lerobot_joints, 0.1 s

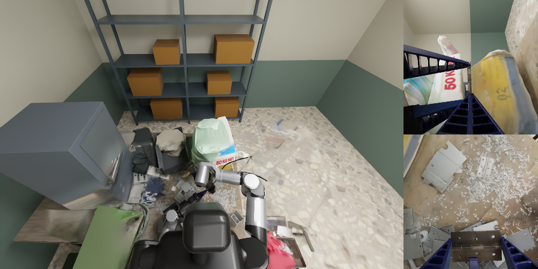R joints -99 -40 76 -92 -83 94 43, 404 -92 214, 17 -26 -95, -85 -53 0, 57. L joints 0 6 -16 -105 89 37 -95, 391 -67 203, 54 -84 0, 0 0 -100, 1. Camera -60 0 1253, 69 -4 -72, -5 -100 1
{"right_j1.pos": -98.6, "right_j2.pos": -39.6, "right_j3.pos": 76.2, "right_j4.pos": -91.9, "right_j5.pos": -83.0, "right_j6.pos": 94.1, "right_j7.pos": 43.4, "right_grip.pos": 55, "left_j1.pos": -0.3, "left_j2.pos": 5.5, "left_j3.pos": -16.4, "left_j4.pos": -104.6, "left_j5.pos": 88.9, "left_j6.pos": 37.1, "left_j7.pos": -95.0, "left_grip.pos": 1}

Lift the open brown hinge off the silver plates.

{"right_j1.pos": -98.5, "right_j2.pos": -39.6, "right_j3.pos": 76.2, "right_j4.pos": -91.9, "right_j5.pos": -82.9, "right_j6.pos": 94.0, "right_j7.pos": 43.4, "right_grip.pos": 43, "left_j1.pos": -0.4, "left_j2.pos": 5.5, "left_j3.pos": -16.3, "left_j4.pos": -104.5, "left_j5.pos": 89.1, "left_j6.pos": 37.8, "left_j7.pos": -94.8, "left_grip.pos": 37}
